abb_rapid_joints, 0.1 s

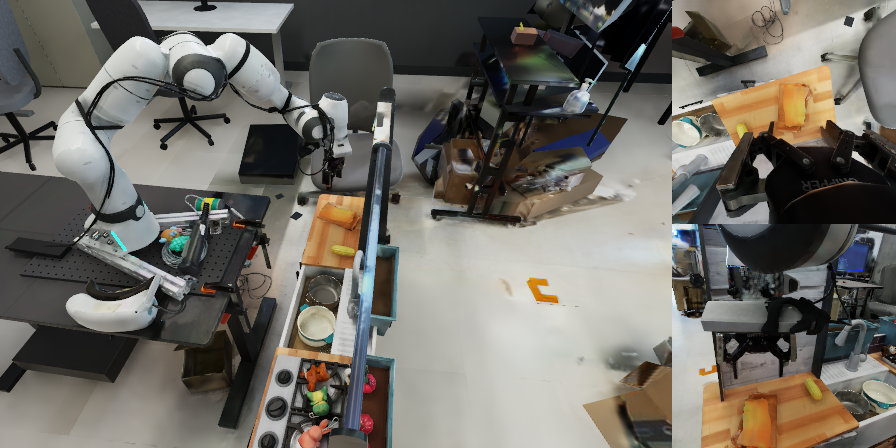R joints 34 50 4 -90 -6 139 54, 548 415 168, -1 -2 -100, 23 97 -2, 88. Camera 758 -649 1014, -13 70 -70, 98 18 0
MoveAbsJ [33.8,50.2,3.7,-89.8,-6.5,138.8,54.3], vmax, fine, tool0;
g_MoveTo 88.4;

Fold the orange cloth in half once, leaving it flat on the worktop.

MoveAbsJ [33.2,50.3,3.8,-90.0,-5.6,140.5,52.7], vmax, fine, tool0;
g_MoveTo 88.7;
